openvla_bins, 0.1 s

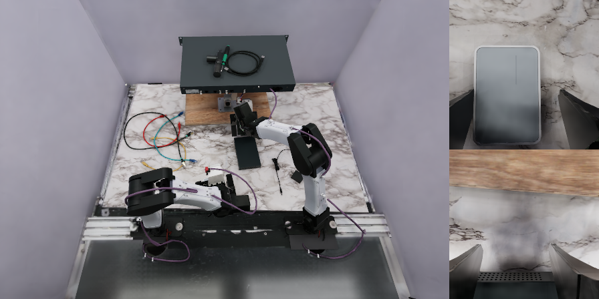R 87 -97 1079, -9 -24 97, 99 -13 6, 72. L -38 160 941, -18 -41 90, 97 -24 9, 90. Camera 933, 0 -49 -87

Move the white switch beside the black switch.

128 127 129 127 128 128 205 128 128 128 128 128 128 255
